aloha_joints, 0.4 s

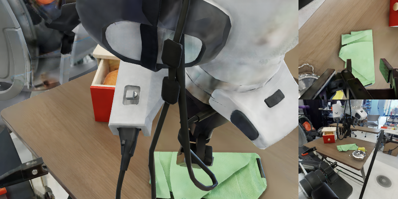R joints -43 18 34 -131 26 144 0, 538 -4 159, 8 43 -90, 50 76 41, 51. Camera 308 -349 527, 36 72 -59, 89 -45 0
[-0.747, 0.315, 0.602, -2.281, 0.459, 2.509, 0.008, 0.57]

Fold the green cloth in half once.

[-0.750, 0.322, 0.607, -2.272, 0.457, 2.504, 0.004, 0.56]
